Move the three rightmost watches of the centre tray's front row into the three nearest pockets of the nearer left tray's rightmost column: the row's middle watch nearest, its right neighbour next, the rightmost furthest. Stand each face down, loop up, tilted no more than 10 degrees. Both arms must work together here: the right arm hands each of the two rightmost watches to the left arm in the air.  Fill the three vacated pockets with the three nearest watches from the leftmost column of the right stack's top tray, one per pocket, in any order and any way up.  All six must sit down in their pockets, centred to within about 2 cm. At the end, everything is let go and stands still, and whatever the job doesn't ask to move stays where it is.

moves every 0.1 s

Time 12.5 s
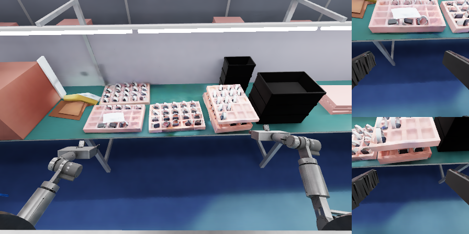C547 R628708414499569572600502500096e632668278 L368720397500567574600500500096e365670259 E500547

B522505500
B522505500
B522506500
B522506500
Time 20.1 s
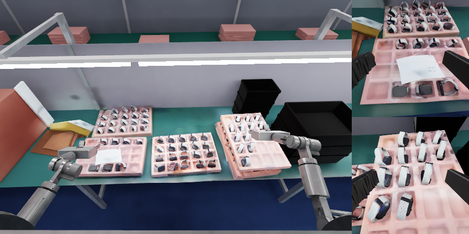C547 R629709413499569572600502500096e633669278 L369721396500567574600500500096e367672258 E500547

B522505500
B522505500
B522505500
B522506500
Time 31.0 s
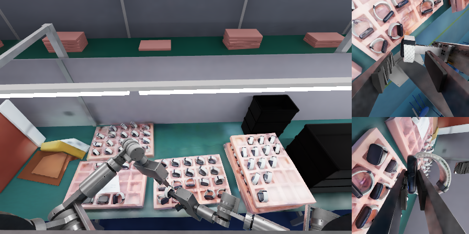C547 R491734330431550552460413530012e617672264 L484717334546587479574450455043e403662286 E500547

L509519493502505499500
L510521493502504499500
L508516495
L505511496
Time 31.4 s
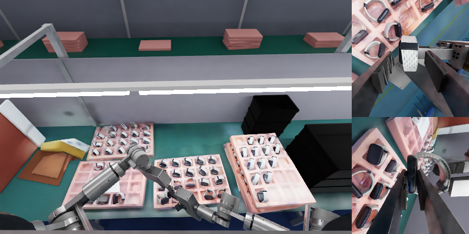C547 R491734330431550552460413530012e617672264 L488725332546586479571450450043e403663284 E500547

L503505498499500500469e496499505
L500501499499500500469e494499506
L498500501500500501491
L500500501500500500493
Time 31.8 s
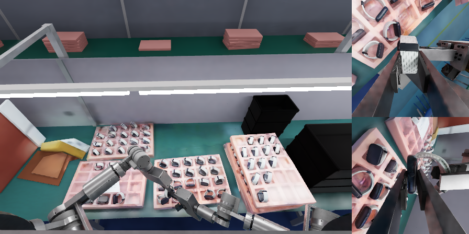C547 R491734330431550552460413530012e617672264 L488726332546586479571450451019e403662286 E500547

L500500501500500500493
L499500500500500500493
R500500500500500500516
R500500500499500500516
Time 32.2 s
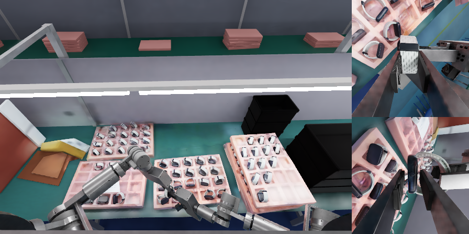C547 R491734330431550552460413530025e618672264 L488726332546586479571450451019e402662286 E500547

R508494494499500500505 L494500505
R516488489 L488500509
R524488486493507498505 L478503508503505502490
R528489487487514495505 L471506506506510503490
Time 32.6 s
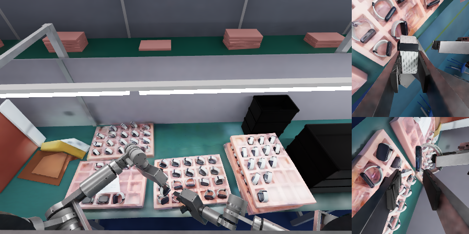C547 R498730326434554553460416536031e623672259 L482727334544587479570452447019e399663287 E500547

R528497495483517494500 L467509502508514503490
R529505503481519494500 L464511498509518505504
R530508508480520494500 L463512497510519506500
R528509510480520494500 L464512497510519505490
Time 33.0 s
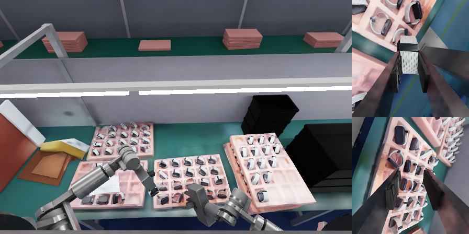C547 R514732327460577549469438572032e616671252 L465732334531593482553467422019e388664288 E500547

R527508511481520494500 L464513496510519505490
R527508511481520494500 L465513497510518505504
R527509511481520493500 L465516497510519505500
R527509511481520493500 L465518497510519505490
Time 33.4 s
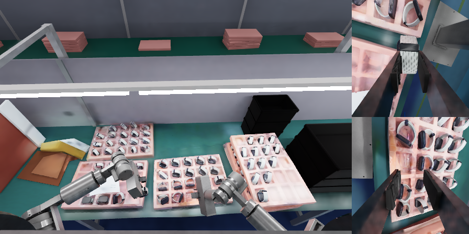C547 R527737331483593532490466593032e603670257 L450738333520598490529484406019e377666286 E500547

R526511511481520494500 L467521498510519506490
R525513511481520494500 L469523498510519506504
R522516510481520494500 L474523498507515504500
R521519509481520494500 L477522498505511503490
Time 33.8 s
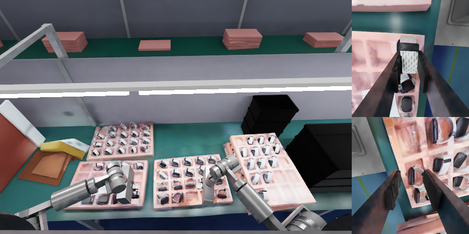C547 R539745335499600505518495598032e593666271 L438748333511599499504499400019e368666283 E500547

R519522508481520493500 L483517499503506502490
R516524507481519493500 L489512499501501501504
R512520506490510497500 L495506500
R508515507 L499501499500500500490
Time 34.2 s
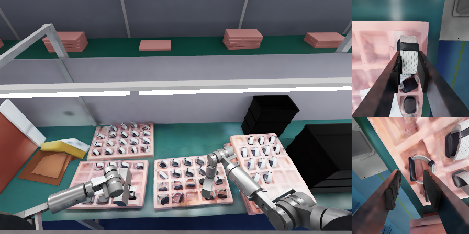C547 R546755337505599485538511592032e588660286 L434752333510599501502501400019e364666282 E500547

R505509502
L500500500500500500504
hold
L500500500500500500490
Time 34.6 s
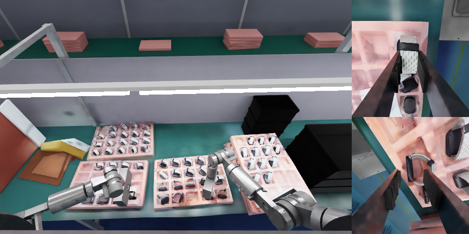C547 R546756338505599485538512592032e589660287 L434752333510599501502501400019e365666282 E500547

R502507497498498501500 L501508499500500500504
R504516495497495503500 L501516499499501500500
R504521495497495503500 L500522499499501500490
R503522494497496502500 L500525500
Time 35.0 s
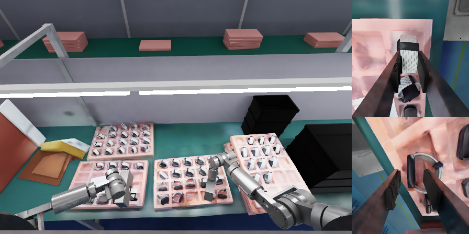C547 R548764335503598482532517593032e590660289 L434760333510599500501500400019e366666282 E500547

R501516496 L500519500500500500504
R501511498 L500513500
R500506499500500500474 L500508500500500500506
R500501500500500500474 L500505500
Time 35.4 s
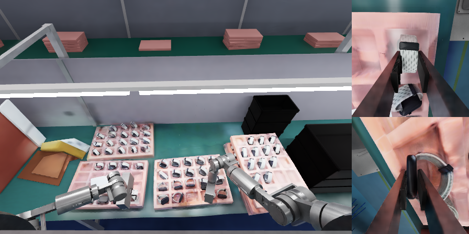C547 R548768334503598481530518594012e590659291 L434765333510599500501500400019e368666282 E500547

R500499500500500500494 L501502500500500500514
R500499500500500500495 L501500500500500500510
R500500500500500500495 L500500500
hold
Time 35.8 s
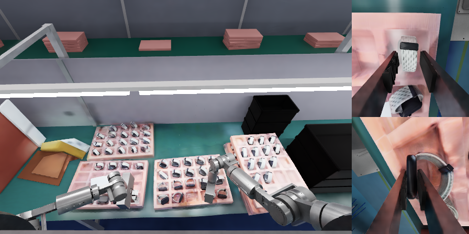C547 R548768335503598481530518594012e590660290 L435765333510599500501500400029e368666282 E500547

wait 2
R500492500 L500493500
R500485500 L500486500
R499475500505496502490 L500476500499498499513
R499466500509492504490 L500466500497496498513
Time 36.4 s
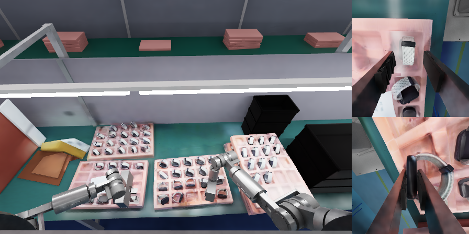C547 R548759335501599486526513596007e593663283 L435757333511599499503498400040e366666282 E500547

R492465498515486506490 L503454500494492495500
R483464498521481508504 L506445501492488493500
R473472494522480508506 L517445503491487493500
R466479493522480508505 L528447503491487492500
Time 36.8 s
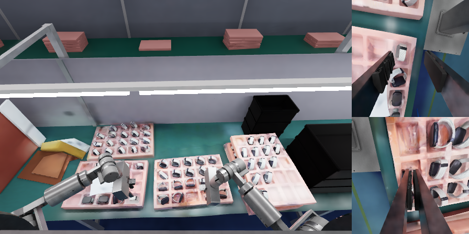C547 R540746335491599513502487599003e600668265 L438737332520597490517486402042e365665285 E500547

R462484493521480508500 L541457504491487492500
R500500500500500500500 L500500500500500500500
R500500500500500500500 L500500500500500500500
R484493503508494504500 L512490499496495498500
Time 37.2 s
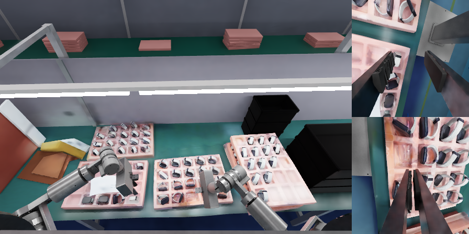C547 R531741335481594527489470595003e603670259 L446728333527595485525478406042e369665287 E500547

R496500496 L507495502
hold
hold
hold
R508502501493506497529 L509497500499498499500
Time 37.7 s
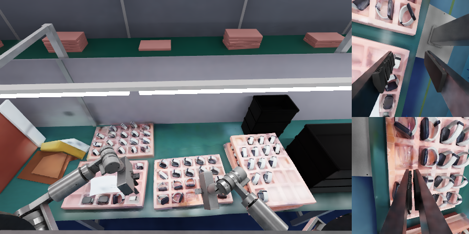C547 R532742334483595526490472596015e603669259 L447727333528595485527477406042e371665287 E500547

R516505502486512494529 L518494501497496498500
R518505505485514494506 L530489502495494496500
R519505505484516494500 L539486503494492495500
R519505505483516494500 L545484504492490494500
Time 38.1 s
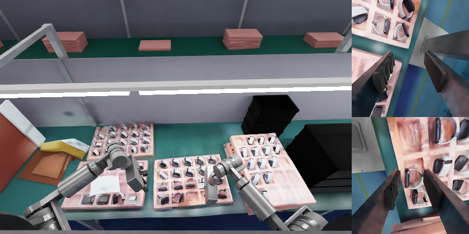C547 R541745335496600503510497599032e595666271 L461722334535591480535468412042e381664290 E500547

R519505506482516493500 L550483504492489493500
R517505506485514494500 L544484503493491494500
R514504505487512495500 L539486502493492495500
R508501503493507497500 L528490503496494496500
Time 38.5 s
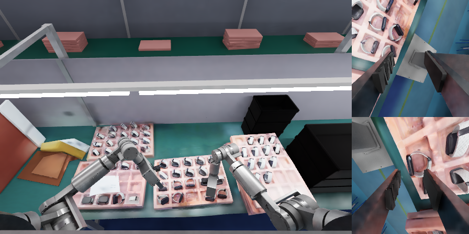C547 R548747336503598481530517594032e590662284 L479716335546586477543455422042e392662292 E500547

R501499503 L519493501497496498500
L509496500
L502498501
hold
